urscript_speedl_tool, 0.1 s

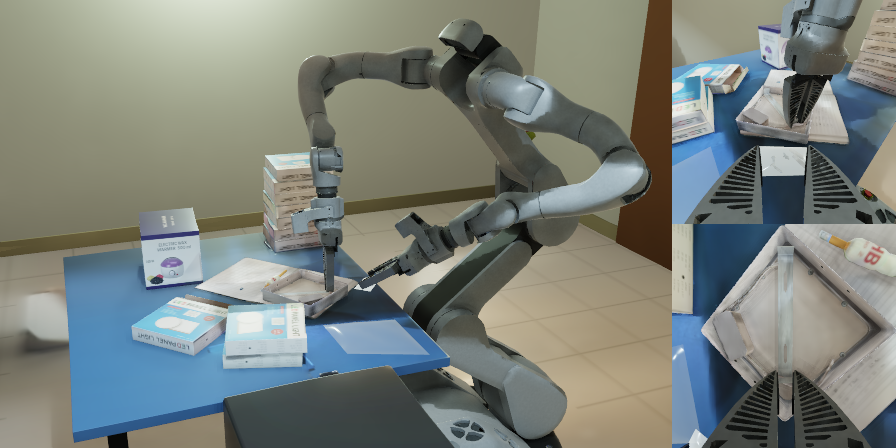R -18 836 1808, 3 98 -20, -13 21 97, 18. L 85 783 1739, -76 58 30, 37 0 93, 60. Camera 872, 0 34 94, 100 0 0

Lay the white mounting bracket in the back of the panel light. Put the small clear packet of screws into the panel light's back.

speedl(in_tool([0.000, 0.000, 0.000, 0.00, 0.00, 0.00]), a=5) # right
rq_move(185) # right
speedl(in_tool([0.000, 0.000, 0.000, 0.00, 0.00, 0.00]), a=5) # left
rq_move(142) # left
